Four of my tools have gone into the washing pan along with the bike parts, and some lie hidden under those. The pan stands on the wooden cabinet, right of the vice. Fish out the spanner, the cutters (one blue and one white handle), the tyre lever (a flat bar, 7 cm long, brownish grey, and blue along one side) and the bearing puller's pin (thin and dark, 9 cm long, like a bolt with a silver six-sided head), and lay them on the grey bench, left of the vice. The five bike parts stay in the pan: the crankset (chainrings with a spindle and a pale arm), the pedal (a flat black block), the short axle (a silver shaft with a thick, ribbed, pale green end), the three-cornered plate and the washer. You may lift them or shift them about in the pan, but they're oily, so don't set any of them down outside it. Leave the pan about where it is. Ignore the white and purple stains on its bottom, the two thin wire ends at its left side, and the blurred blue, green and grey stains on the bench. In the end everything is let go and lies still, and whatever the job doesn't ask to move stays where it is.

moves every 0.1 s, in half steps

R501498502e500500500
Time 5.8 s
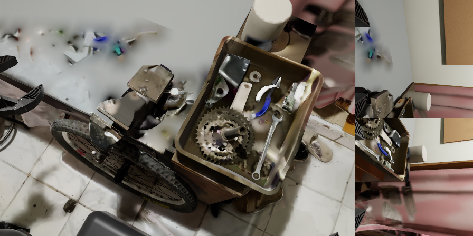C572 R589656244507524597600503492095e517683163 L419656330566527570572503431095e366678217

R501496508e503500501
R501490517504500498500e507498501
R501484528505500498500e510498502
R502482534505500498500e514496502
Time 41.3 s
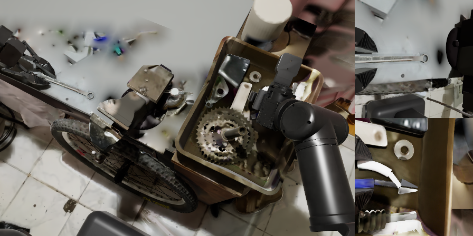C572 R565706330517588544593500464044e558630227 L403708347564571471458500409025e351639287

R500500500500500500460
hold
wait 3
R500480500
R499462498
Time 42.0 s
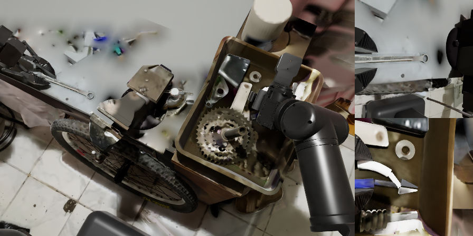C572 R565704329517589543593500464044e559629226 L403708347564571471458500409025e351639287

R495438498502488499490
R489428496502476499490
R489434496502466499490
R489446496502462499490
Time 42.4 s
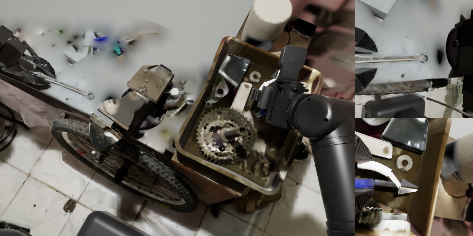C572 R563693328508589546598500482044e562622224 L403708347564571471458500409025e351639287

R489454490502462499490
R486454489502462499490
R485456487500462500490
R484456488500460500490
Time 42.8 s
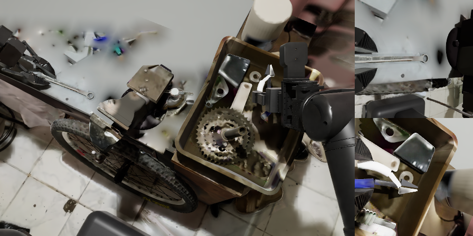C572 R560685325494589546599501510044e564615222 L403708347564571471458500409025e351639287

R484458488501460497490
R483460486501462497490
R478460486502462499490
R480460485502462499490
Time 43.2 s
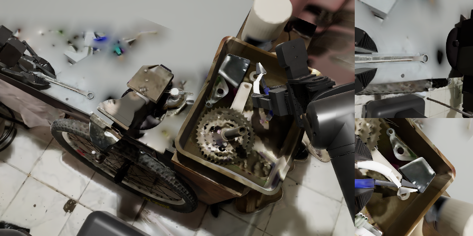C572 R556678322482588543593501538044e566608219 L403708347564571471458500409025e351639287

R480462485502460499490
R479462483501460497490
R481464482499462498490
R479462483500462500490
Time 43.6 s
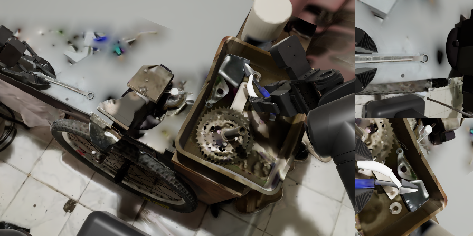C572 R551671318470589536578501562044e567603216 L403708347564571471458500409025e351639287

R482464484502462499490
R482464484502462499490
R481464482502462499490
R482462484502462499490
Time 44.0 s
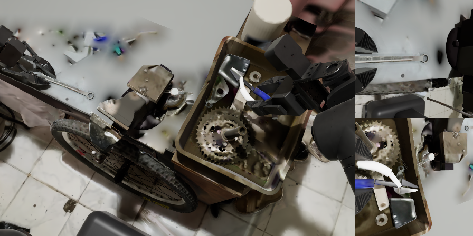C572 R547665315462588528560501580044e568600214 L403708347564571471458500409025e351639287

R480458480500462500490
R476452480500462500490
R484468489502478499490
R497486499
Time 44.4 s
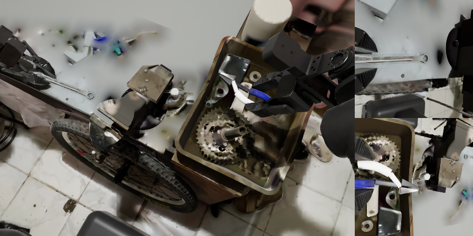C572 R543657311457588518540501592044e567598214 L403708347564571471458500409025e351639287

hold
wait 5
L500480500
L500460500
L506432499
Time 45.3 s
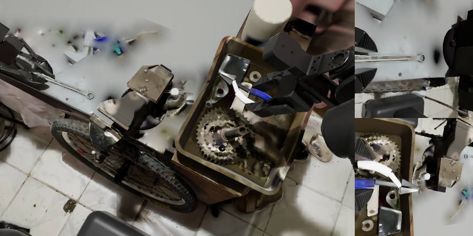C572 R543657311457588518540500592044e567598214 L403703346564571470459499409025e349636286

L514412498
L533402496
L547402492
L557416490
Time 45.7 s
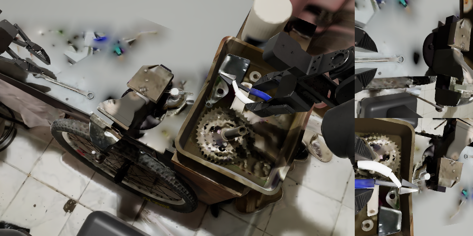C572 R543657311457588518540500592044e567598214 L410685345564571471459499409025e344627284

L557432490
L559446489502498499500
L560450491
L561454488
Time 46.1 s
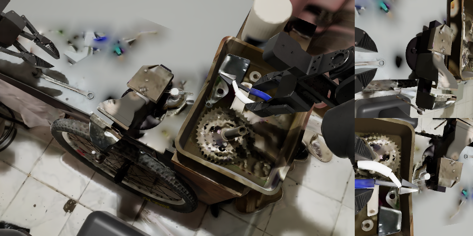C572 R543657311457588518540500592044e567598214 L421675343564571472460499408025e343624284

L563456489502500499500
L567460488502498499505
L569462489502498499505
L570466486500500500506e524522520
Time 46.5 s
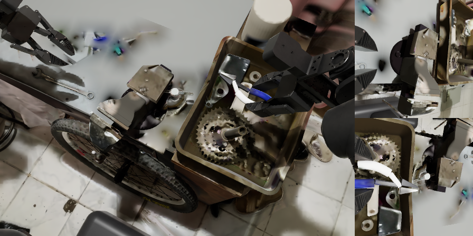C572 R543657311457588518540500592044e567598214 L433668342564572473462499407029e345624286

L571468488e529526522
L572470485502500499505
L570472486
L570470486502500499505
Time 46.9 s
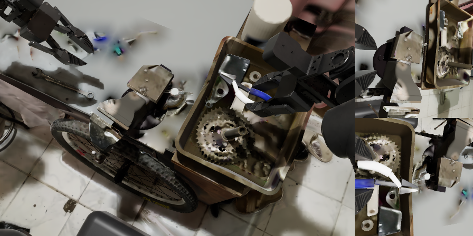C572 R543657311457588518540500592044e567598214 L447662339564573474463500407034e352628291

L570472486
L570474486500498500505
L570474486
L570472486503500501505
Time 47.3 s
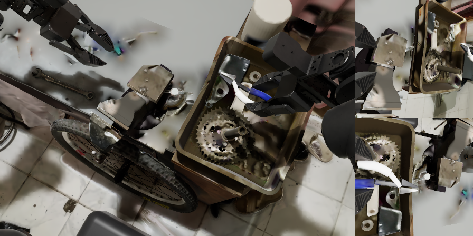C572 R543657311457588518540500592044e567598214 L459658337564573475465499406038e359630296

L570472486
L572472485502498499500e560512528
L570474486e562512525
L571472484
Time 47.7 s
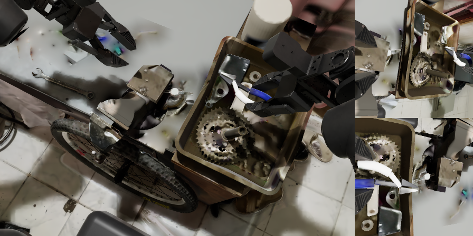C572 R543657311457588518540500592044e567598214 L474653334564573477466500406041e372632302

L569470487500498500500
L569474487
L569474487
L569476489501498502500
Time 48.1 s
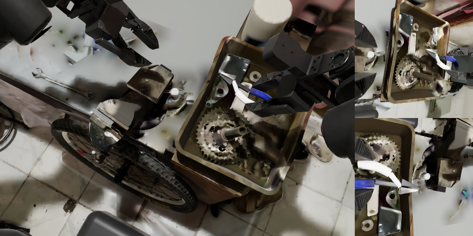C572 R543657311457588518540500592044e567598214 L486648332564573478467500406041e382630306

L571478488
L572480485
L570484486
L570490486
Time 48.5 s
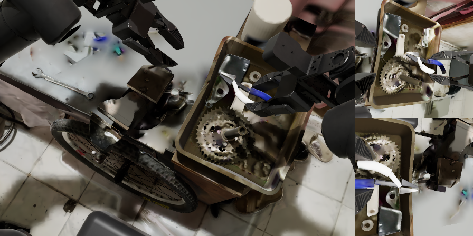C572 R543657311457588518540500592044e567598214 L502644329564574479468500405041e397627308

L572492485500498500500
L571502484
L565508484
L542510490
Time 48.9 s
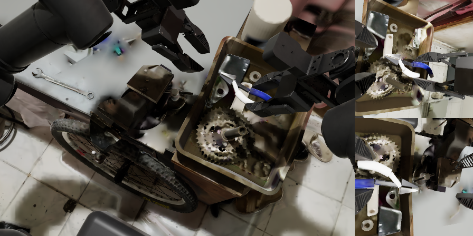C572 R543657311457588518540500592044e567598214 L515644326564574479469500405041e409626308

L529514491
L528518494
L528522490
L523522492
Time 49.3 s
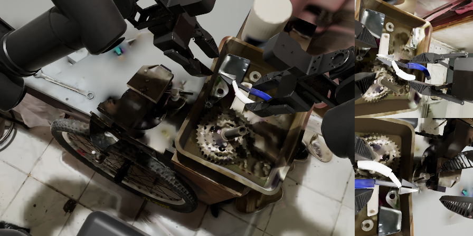C572 R543657311457588518540500592044e567598214 L520647325564574480469500405041e413627307

L518516492
L515514494
L513512494
L511512495
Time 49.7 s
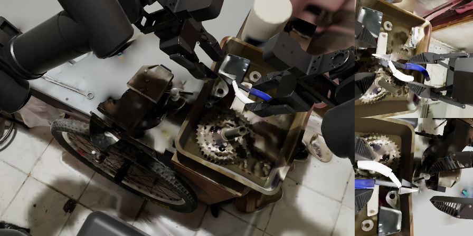C572 R543657311457588518540500592044e567598214 L523649325564574479469500405041e415628306

L511510495
L511510495
L509508496
L507506497
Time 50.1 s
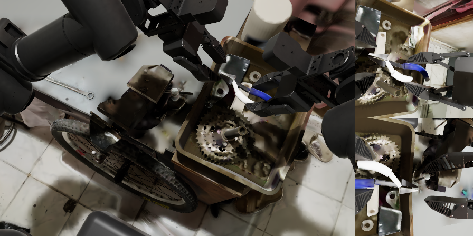C572 R543657311457588518540500592044e567598214 L524650324564574479469500405041e416629306

L504504498
L502504499
hold
hold
hold
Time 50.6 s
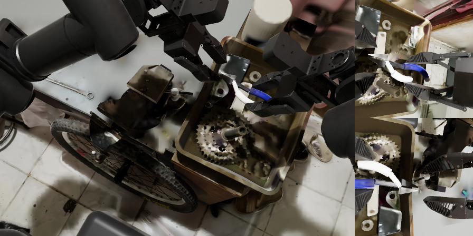C572 R543657311457588518540500592044e567598214 L525651324564574479469500405041e417629306

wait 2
L511512495
L518520492
L519524489
L515520494
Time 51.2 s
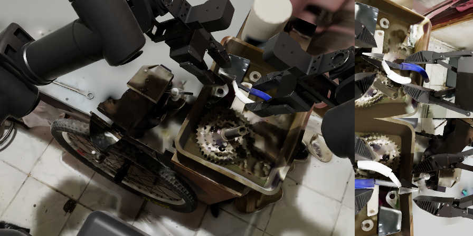C572 R543657311457588518540500592044e567598214 L528654323564574479469500405041e419631305

L513516494
L511512495
L509510496
L508510499
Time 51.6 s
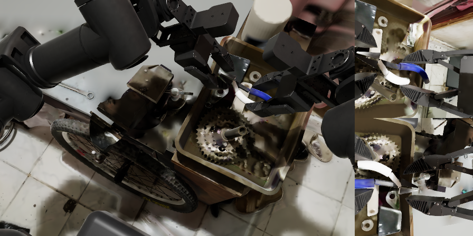C572 R543657311457588518540500592044e567598214 L530656322564574479469500405041e420632304

L507510497e501492502
L507508497e501492502
L503504501
L500500504501500502460
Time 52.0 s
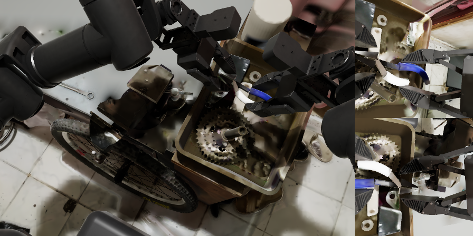C572 R543657311457588518540500592044e567598214 L531658321564574479469500405041e420631304

L500498500500500500460
L500496500500500500468
L500496500500500500474
L500498500500500500474
L500496500500500500474
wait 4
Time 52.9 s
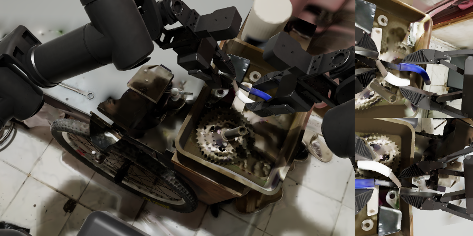C572 R543657311457588519540500592044e567598214 L531659322563575479469500405027e421631304

R500502500500500500514
R500502500500500500513
R500502500500500500512
R500502500500500500505
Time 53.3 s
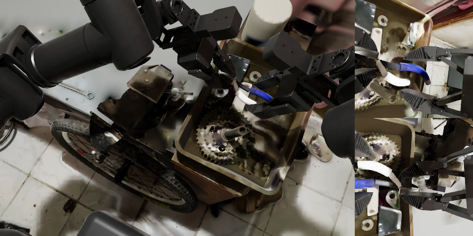C572 R543657311457588519540500592055e567597214 L531658322563575479469500405027e421631304

hold
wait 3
R504486498500500500510
R509472496500500500510
R515454495500500500518
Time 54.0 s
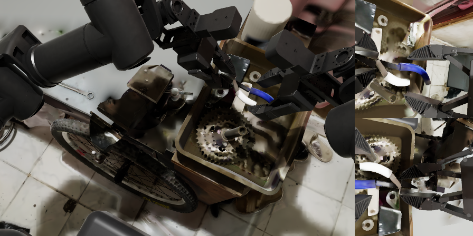C572 R544654311457588518539501592064e567596214 L531658322563575479469500405027e421631304

R520442496500502500513
R513460501502502499509
R507484501
hold
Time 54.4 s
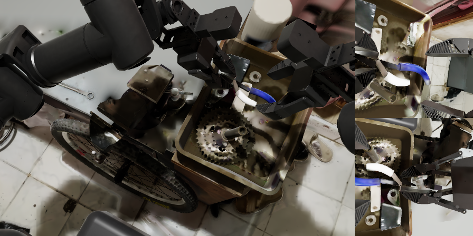C572 R546648310457588519540500592076e567594213 L531658322563575479469500405027e420631304

hold
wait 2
L483504505
L465506511
L445508520
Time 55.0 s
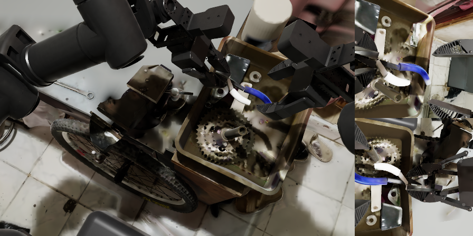C572 R546648310457588519540500592076e567594213 L527659323563575479469500405027e416632305

L437508521
L432510524
L433510521
L433510521
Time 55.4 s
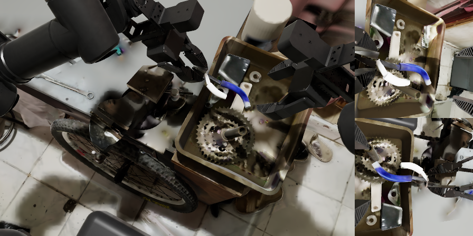C572 R546648310457588519540500592076e567594213 L515661327563575479469500405027e406634307

L433508521
L432510524
L433510521500498500490
L433510521500496500490
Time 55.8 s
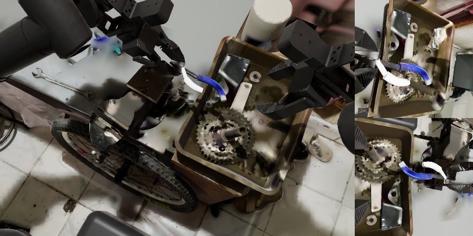C572 R546648310457588519540500592076e567594213 L500662332564574480470500405027e392635306

L433508521500496500490
L433510521500494500490
L433510521
L433510521500496500490
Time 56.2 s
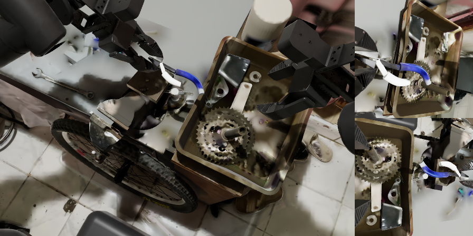C572 R546648310457588519540500592076e567594213 L487664337564574482473500404027e381636304

L432510524
L433510521500496500490
L433510521500494500490
L433510521e454506479
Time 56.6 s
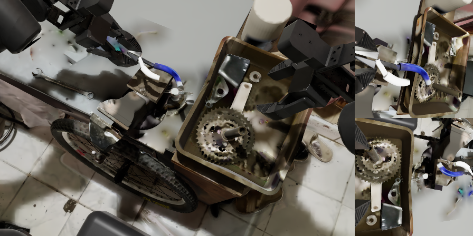C572 R546648310457588519540500592076e567594213 L473666341565574484475500403027e370635300

L431510522500496500490e457506477
L432512524500494500490
L432512524501494502490
L433510521499494503490
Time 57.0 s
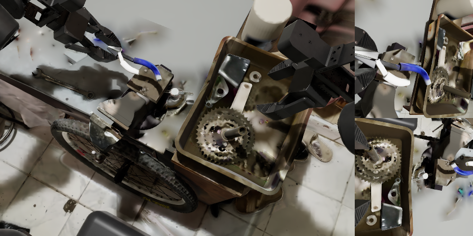C572 R546648310457588519540500592076e567594213 L460667346565574486478501402027e361635296

L431510522
L430510525500496500490
L430512525500494500490
L429512523498494501490
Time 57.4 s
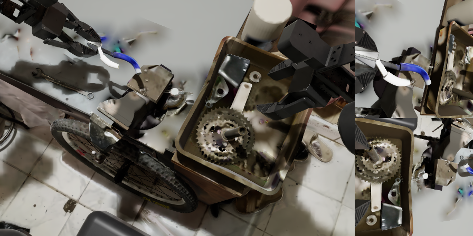C572 R546648310457588519540500592076e567594213 L449669350566574488481501402027e355633292

L431512522498494501490
L432516524500494500490
L432518524
L431524522498494501490
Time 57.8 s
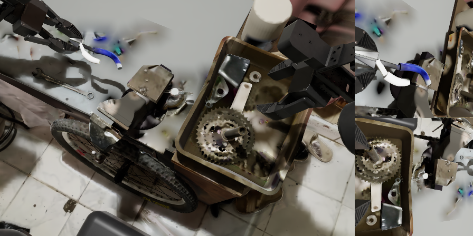C572 R546648310457588519540500592076e567594213 L434672354566574489484501401027e349630288

L434528523498494501490
L437536521498494501490e486506484
L441542520498494501490
L446548517
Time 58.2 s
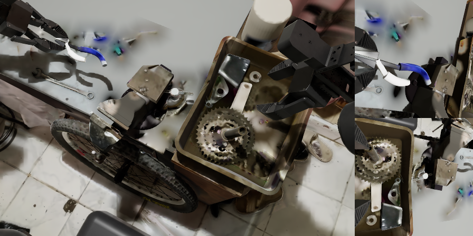C572 R546648310457588519540500592076e567594213 L422679359567574491487500401027e346631285

L452554515501496502490
L457560512
L463568510
L475572507
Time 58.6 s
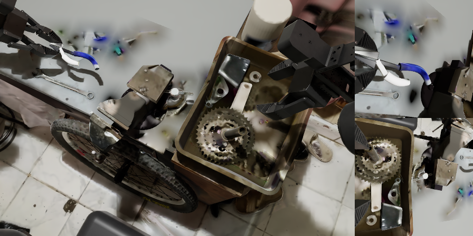C572 R546648310457588519540500592076e567594213 L415688361566574493488501401027e346633284

L484570503
L489546500
L494538501
L496534502
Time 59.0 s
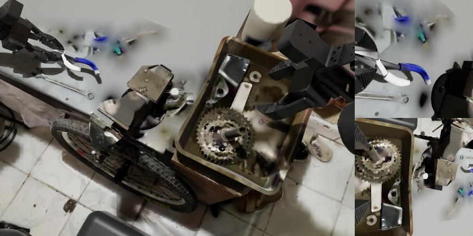C572 R546648310457588519540500592076e567594213 L413699362566574493488501401027e348637285

L499536498
L497530499
L498524501
L498520501e508518499
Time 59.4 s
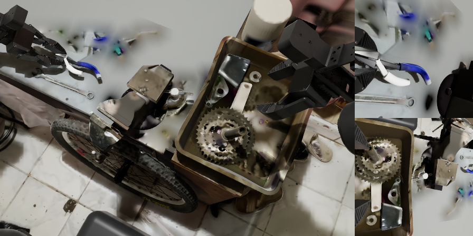C572 R546648310457588519540500592076e567594213 L413705362566575492488501401027e350640285

L500518500
L500514500
L498512501
L498512501
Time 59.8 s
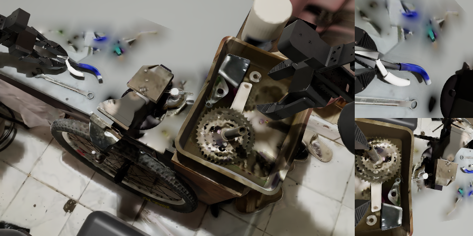C572 R546648310457588519540500592076e567594213 L413707362566575493488501401027e351642285

L499512498
L499508498498498501515
L499504498498498501515
L500502500500500500513
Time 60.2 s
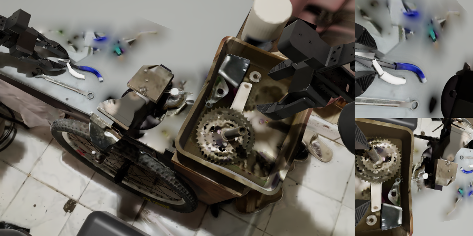C572 R546648310457588519540500592076e567594213 L413708362566574493488500401037e352643285

L500504500500500500506
L497504499
hold
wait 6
R498506490502504505500
